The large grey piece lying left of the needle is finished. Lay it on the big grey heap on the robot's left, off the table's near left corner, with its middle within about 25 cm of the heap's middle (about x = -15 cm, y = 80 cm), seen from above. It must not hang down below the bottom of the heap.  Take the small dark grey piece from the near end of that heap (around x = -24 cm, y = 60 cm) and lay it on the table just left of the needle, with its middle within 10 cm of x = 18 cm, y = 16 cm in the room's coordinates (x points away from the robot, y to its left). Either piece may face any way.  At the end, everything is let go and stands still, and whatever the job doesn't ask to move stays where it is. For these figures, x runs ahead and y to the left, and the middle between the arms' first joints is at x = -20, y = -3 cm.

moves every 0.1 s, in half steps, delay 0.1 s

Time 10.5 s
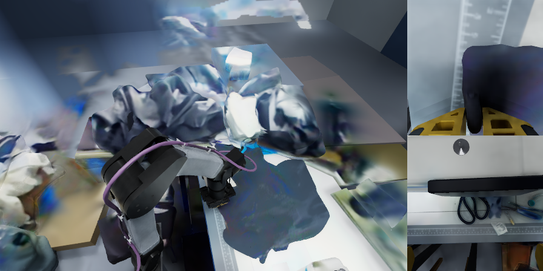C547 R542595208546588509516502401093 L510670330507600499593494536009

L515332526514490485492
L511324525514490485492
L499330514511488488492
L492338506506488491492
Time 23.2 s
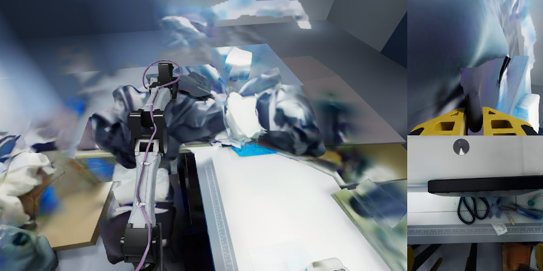C547 R542595208546588509516502401093 L460642467501553585518416552009

L500486498
L500486498
L500484498
L500486498
L500484500
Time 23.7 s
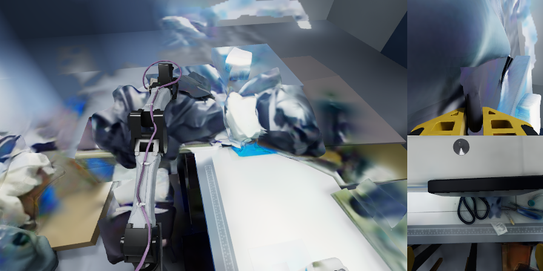C547 R542595208546588509516502401093 L460642467501553585518417552009

L500484500
L500486500
L500490500
L500494500
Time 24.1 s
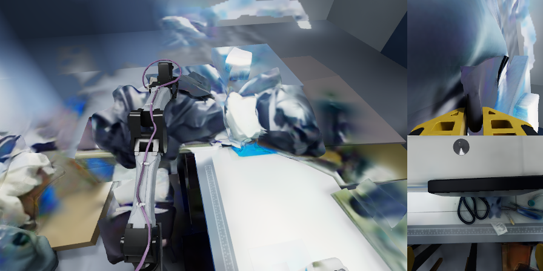C547 R542595208546588509516502401093 L460640467501552585518416551009

hold
hold
hold
L482498480490496498492
L470496462482494498492
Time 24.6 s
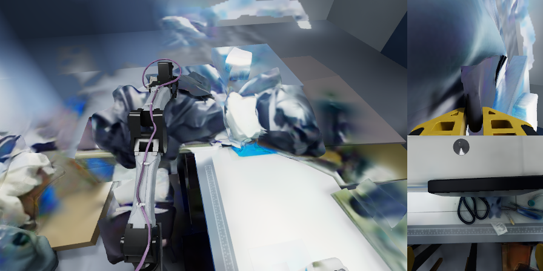C547 R542595208546588509516502401093 L460640467501552585518416551009

L458496450478492499492
L462500461480492498492
L463514463480492498492
L469528464478494499492
